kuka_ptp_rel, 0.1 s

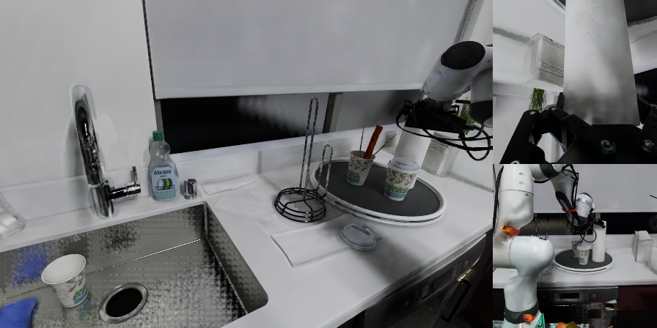R joints -1 15 -25 -112 -80 163 100, 671 -319 268, 52 -64 -57, 78 63 0, 87. Camera 131 538 441, 85 -34 -41, -36 -93 4

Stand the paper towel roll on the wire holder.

PTP_REL {A1 0.07, A2 -0.04, A3 -0.03, A4 -0.04, A5 -0.01, A6 -0.07, A7 -0.03}
GRIP(45.7)
